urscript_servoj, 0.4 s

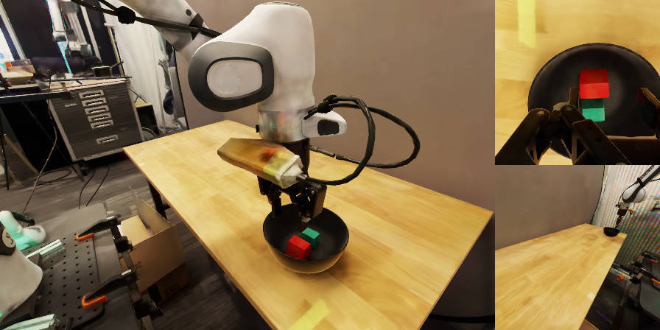R joints -16 18 -10 -124 1 143 -35, 514 -256 109, 1 -5 -100, -15 99 -5, 56. Camera 264 -534 417, 46 76 -45, 84 -54 -6
servoj([-0.2732, 0.3108, -0.1784, -2.1623, 0.0186, 2.5014, -0.6080])
rq_move(84)

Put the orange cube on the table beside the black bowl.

servoj([-0.3280, 0.4191, -0.1323, -2.0379, 0.0889, 2.4557, -0.6902])
rq_move(56)
